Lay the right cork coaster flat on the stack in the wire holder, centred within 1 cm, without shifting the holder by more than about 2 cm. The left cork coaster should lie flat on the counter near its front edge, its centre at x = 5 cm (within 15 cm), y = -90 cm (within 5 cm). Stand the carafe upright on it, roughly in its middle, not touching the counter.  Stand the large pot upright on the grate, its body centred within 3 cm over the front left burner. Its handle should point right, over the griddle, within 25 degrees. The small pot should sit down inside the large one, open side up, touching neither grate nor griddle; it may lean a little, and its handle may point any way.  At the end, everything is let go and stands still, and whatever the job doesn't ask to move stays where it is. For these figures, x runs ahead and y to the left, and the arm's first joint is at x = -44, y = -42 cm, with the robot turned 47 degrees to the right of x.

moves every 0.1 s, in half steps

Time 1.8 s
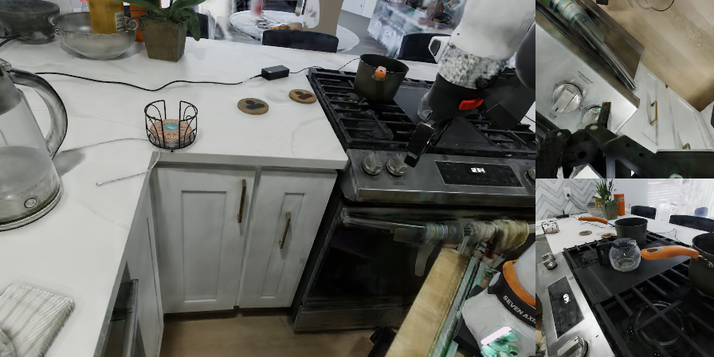C539 R588583379508599515432516428085e680505299

R481498525502502504460
R463496547504506505460
R450494567505508506460
R442494582505512506462
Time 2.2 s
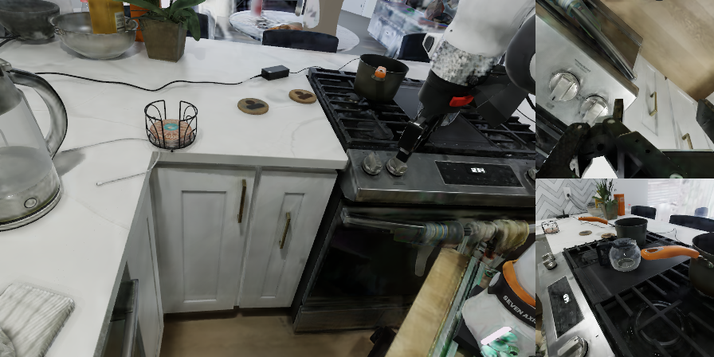C539 R584583383504598517431515429060e677502301

R440496592505512506471
R441496594504512505480
R439500594506512504489
R438500595507512505500
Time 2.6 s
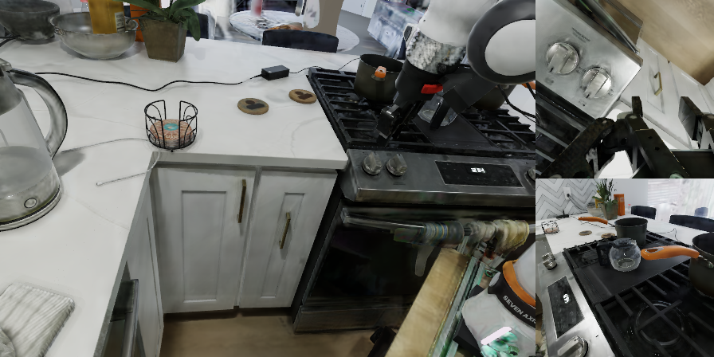C539 R575583395501598519427514433036e667496308

R439502593507512505500
R439502593507512505500
R438504595507512505500
R439504593507512505500
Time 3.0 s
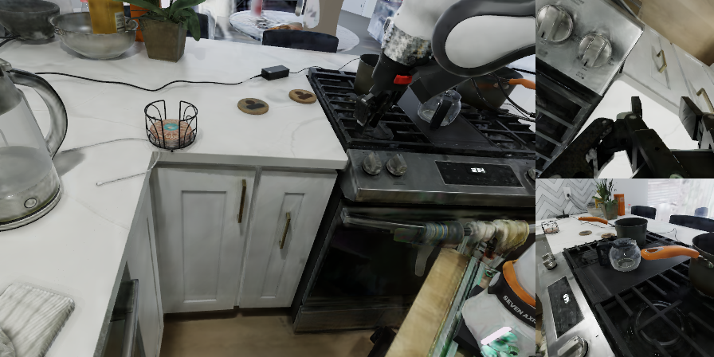C539 R566583406498598522423512438036e657491316

R439506593507512505500
R436508592509512505500
R438508591509510505500
R435508590510510506500
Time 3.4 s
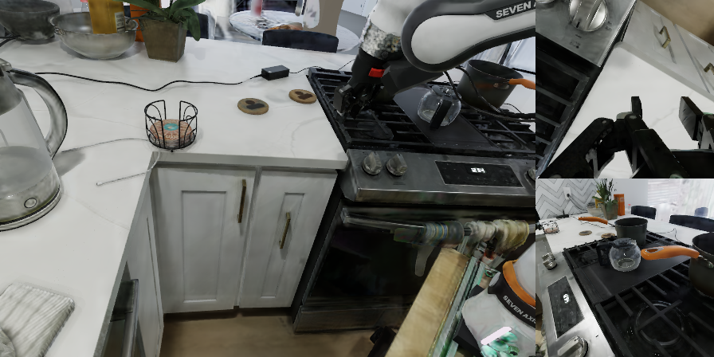C539 R558585417496597525419511442036e648489325

R434510593508510507500
R437510589508510507500
R435510590508512507500
R433512591510512506500
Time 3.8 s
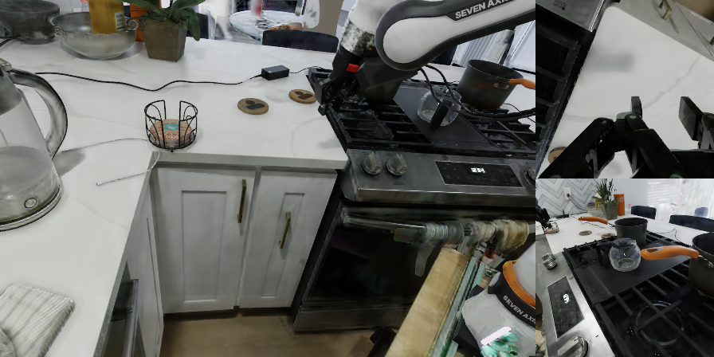C539 R549587428493596528416509446036e640489335

R435510590510510506500
R435512590508510507500
R433514591508510507500
R435514590508510507500
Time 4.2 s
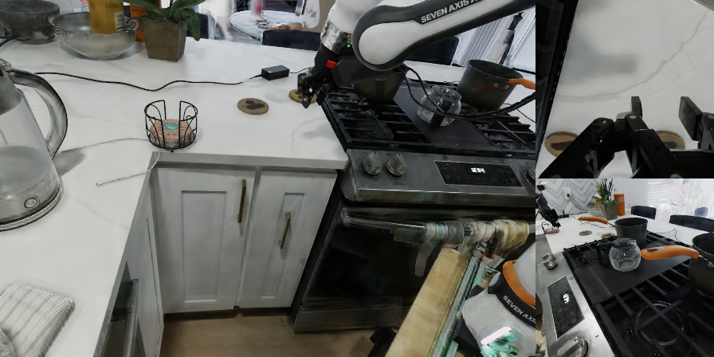C539 R540589439491594531413508451036e632491345

R435514590508510507500
R433514591509510509500
R435514590509510509500
R436516592509512509500
